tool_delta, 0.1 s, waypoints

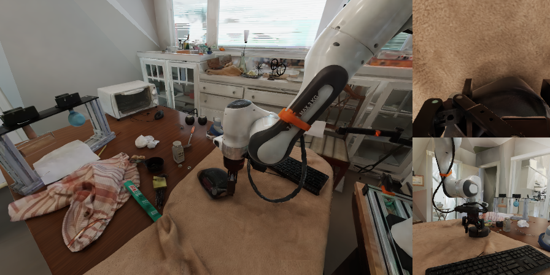R 97 513 457, 1 100 1, -20 1 -98, 82. Camera 544, 0 53 85, 100 0 0

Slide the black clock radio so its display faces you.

R475480501498499484501
